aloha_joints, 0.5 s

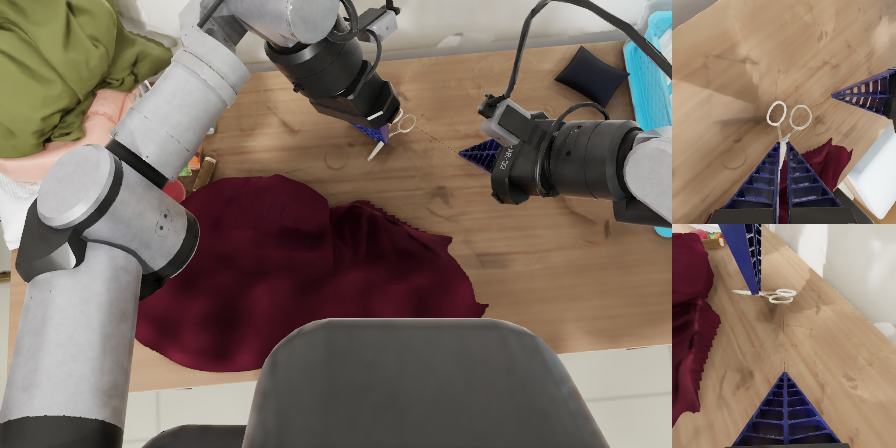R joints -48 -73 56 -101 71 -34 43, 427 -147 35, 31 68 -66, 91 -42 -1, 0. L joints -82 21 -45 -44 87 86 84, 444 -33 61, -13 -44 -89, -45 -77 45, 9. Camera 119 1 862, 25 3 -97, 0 -100 -3
[-1.424, 0.371, -0.792, -0.774, 1.514, 1.507, 1.458, 0.09, -0.833, -1.282, 0.971, -1.760, 1.240, -0.596, 0.743, 0.00]

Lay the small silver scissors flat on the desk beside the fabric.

[-1.408, 0.350, -0.802, -0.740, 1.505, 1.480, 1.486, 0.04, -0.930, -1.187, 1.031, -1.725, 1.346, -0.591, 0.870, 0.00]
